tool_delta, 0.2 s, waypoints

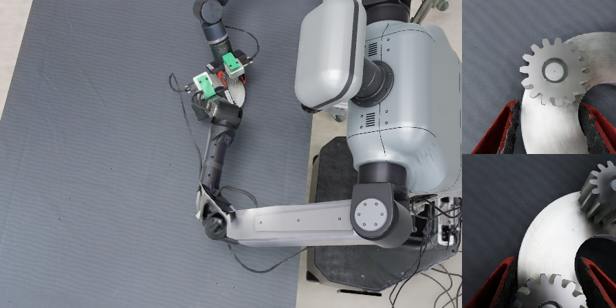R 13 1372 636, 32 75 -58, -88 1 -47, 44. L -63 1376 581, -25 81 52, 89 -2 45, 44. Camera 1408, 0 96 29, 100 0 0

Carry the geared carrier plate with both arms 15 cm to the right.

R493498493498501501483 L506503504500502502483
